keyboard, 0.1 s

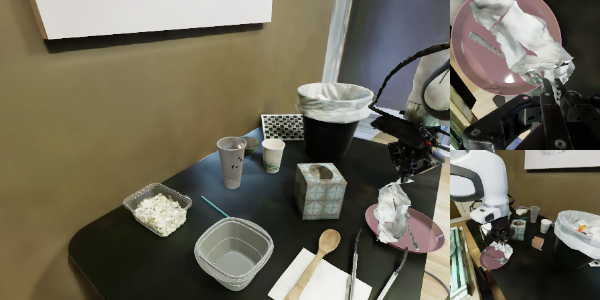R 486 412 590, 0 100 0, -30 0 95, 8. Camera 552, -1 47 88, 100 3 0

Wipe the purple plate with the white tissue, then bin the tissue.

> x8
